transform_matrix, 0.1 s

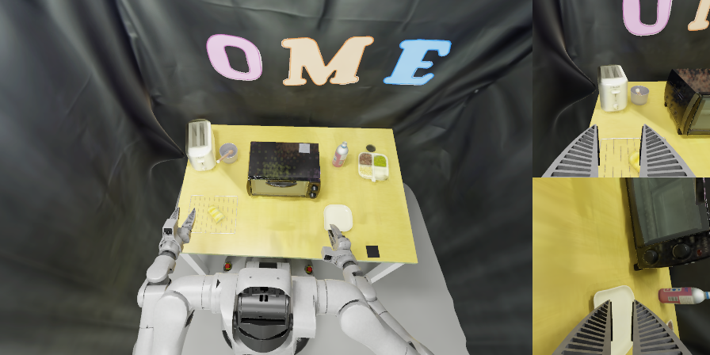R 379 -300 84, 84 13 -52, 54 -13 83, 27. L 368 349 281, 90 -2 -43, -2 -100 0, 58. Camera -118 -12 1451, 49 2 -87, 3 -100 -1
right matrix: -0.040 0.540 0.841 0.379 0.982 -0.135 0.134 -0.300 0.185 0.831 -0.525 0.084; gripper: 0.027
left matrix: 0.435 -0.017 0.900 0.368 -0.006 -1.000 -0.016 0.349 0.900 0.002 -0.435 0.281; gripper: 0.058

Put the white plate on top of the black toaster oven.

right matrix: -0.005 0.540 0.842 0.371 1.000 -0.018 0.018 -0.340 0.025 0.841 -0.540 0.064; gripper: 0.022
left gripper: 0.060
